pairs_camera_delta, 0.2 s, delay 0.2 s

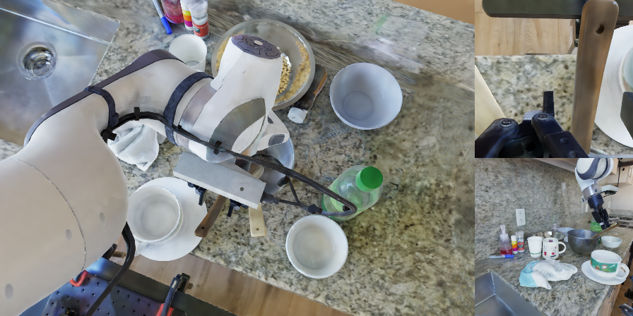R -39 88 794, -19 69 70, -93 -36 10, 52. Camera 1145, 0 -28 -96

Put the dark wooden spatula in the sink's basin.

position x=-3 y=+13 z=+10 rotation rx=-0.4 ry=+0.0 rz=+0.5 grip=-40
